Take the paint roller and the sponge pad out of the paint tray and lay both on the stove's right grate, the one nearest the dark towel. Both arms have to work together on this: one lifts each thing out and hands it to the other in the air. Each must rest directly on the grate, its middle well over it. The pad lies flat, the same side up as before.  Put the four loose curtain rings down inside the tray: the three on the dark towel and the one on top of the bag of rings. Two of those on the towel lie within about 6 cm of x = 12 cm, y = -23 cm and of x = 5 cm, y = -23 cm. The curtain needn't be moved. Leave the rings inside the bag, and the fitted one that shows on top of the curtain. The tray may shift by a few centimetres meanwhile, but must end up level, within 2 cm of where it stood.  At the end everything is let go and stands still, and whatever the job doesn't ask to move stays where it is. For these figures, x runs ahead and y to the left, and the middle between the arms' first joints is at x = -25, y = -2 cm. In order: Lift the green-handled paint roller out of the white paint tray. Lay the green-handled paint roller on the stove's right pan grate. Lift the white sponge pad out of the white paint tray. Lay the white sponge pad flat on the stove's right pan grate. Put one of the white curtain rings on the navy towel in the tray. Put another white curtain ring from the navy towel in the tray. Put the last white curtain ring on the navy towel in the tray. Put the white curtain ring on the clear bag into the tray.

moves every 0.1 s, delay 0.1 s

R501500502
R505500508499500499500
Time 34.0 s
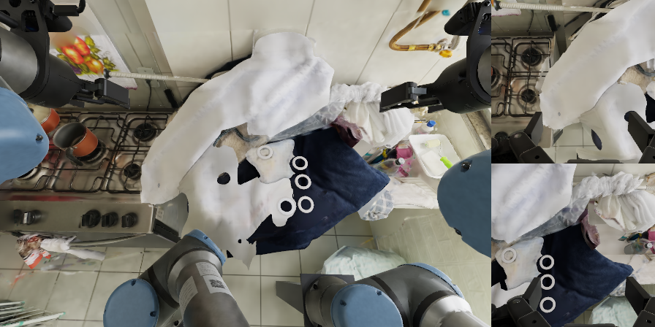C562 R578585322502588547600499497088 L428584324502587549600500498088

R511499518497499497500
R519499529495498496500
R528502539494497495500
R538507547493497494500
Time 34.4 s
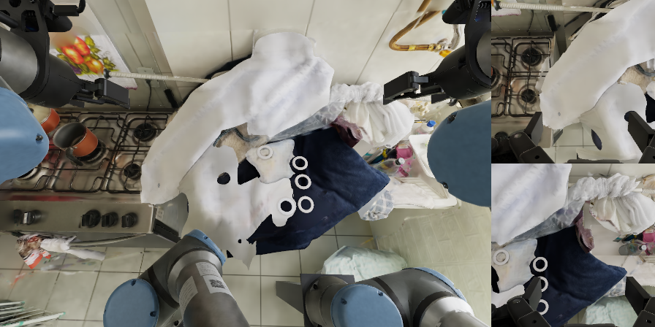C562 R581585327504589545600496498088 L428584324502587549600500498088

R549513553492497494500
R561521557490496495500
R575531558489496496500
R588542556489495497500
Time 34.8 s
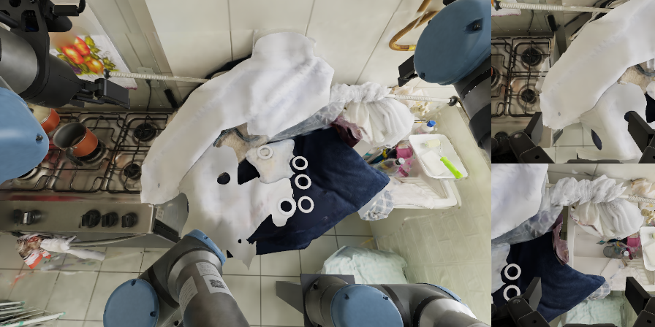C562 R598590345509593536599489503088 L428584324502587548600500498088

R601553550490495498500
R612564541490495499500
R620573530490495501500
R623581516491495502500
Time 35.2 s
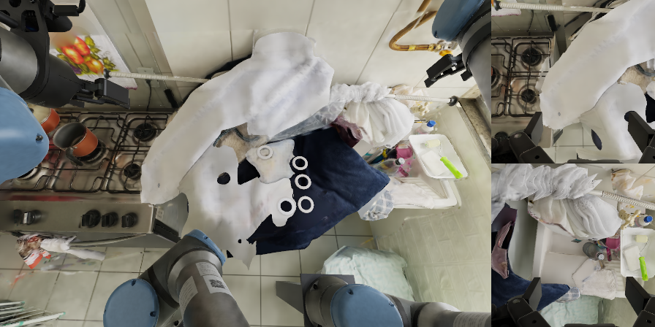C562 R638611365510597522598487512088 L428584324502587548600500498088

R622587502492495503500
R618591488493495504500
R609589477494495505500
R596585469496496505500
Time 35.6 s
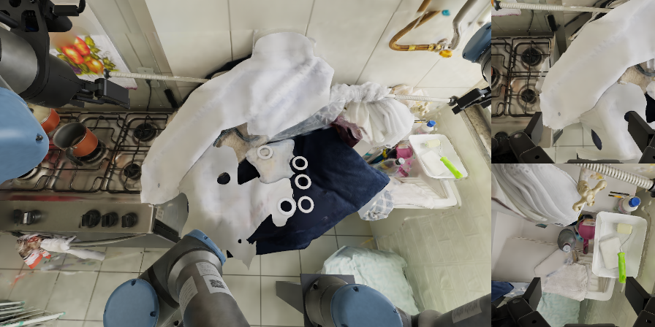C562 R677638366506599513598492518088 L428584324502587548600500498088

R581577466497497504500
R565565468498498503500
R547549473499498503500
R528531483
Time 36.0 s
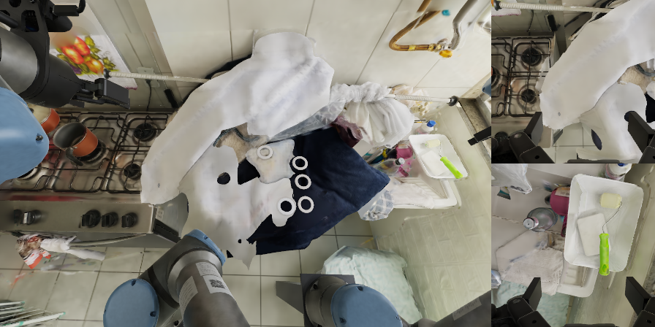C562 R708666355500600508597498523088 L428584324502587548600500498088

R512514492
R503504499
hold
hold
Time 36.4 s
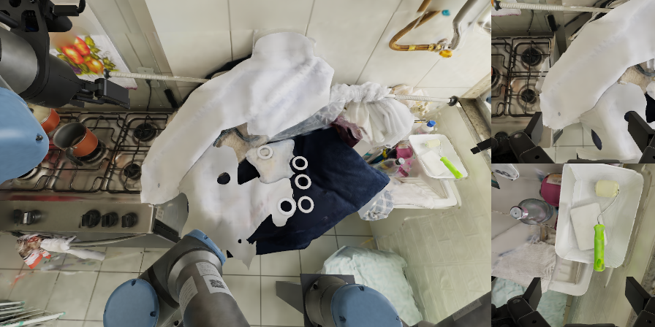C562 R715674350498600508597500524088 L428584324502587548600500498088

hold
R507521509495500497500
R518566528486499489500
R525605544479499482500
R520598541481498482500
R510553522490499490500
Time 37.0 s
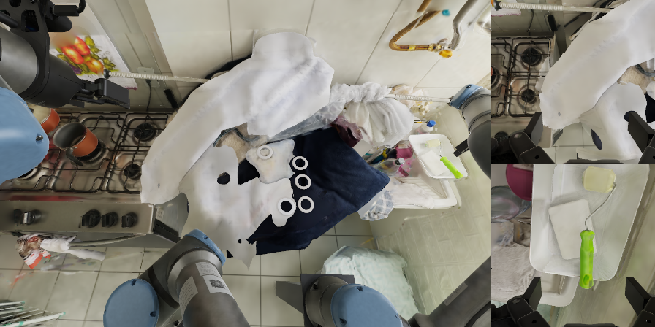C562 R721698360513599492596490526088 L428584324502587548600500498088

R502515506497500497500
hold
hold
hold
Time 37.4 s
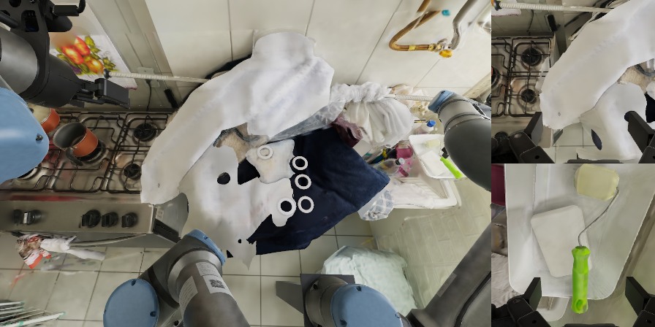C562 R722706364518597486595486527088 L428584324502587548600500498088

hold
R501505499500500500460
R502511498500500500460
R503516497500500500461
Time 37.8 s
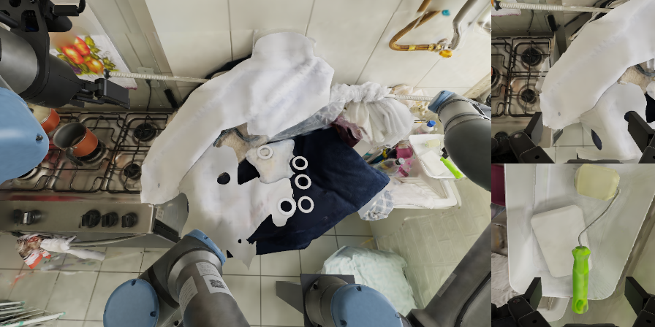C562 R723707364518597486595486527078 L428584324502587548600500498088

R503517496500500500479
R503517496500500500495
R503514497
R503514497
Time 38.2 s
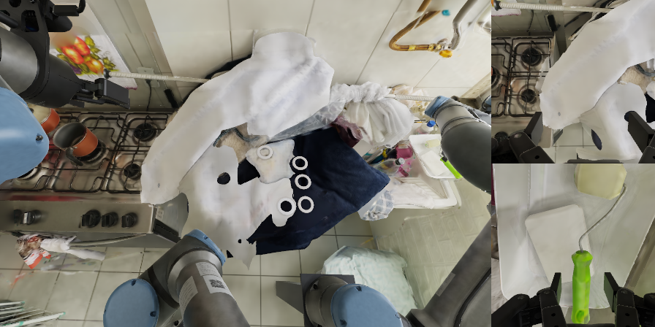C562 R723713363518597486595486527048 L428584324502587548600500498088

R503514497
R503511498
R503511498
R503512498
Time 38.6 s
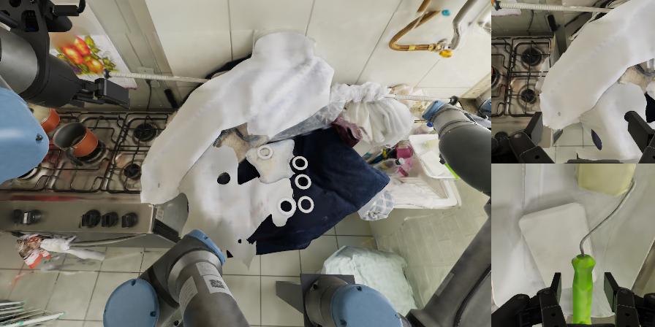C562 R724717362518597486595486527048 L428584324502587548600500498088

R502510498
R501504499
R501500499500500500460
R500500499500500500460
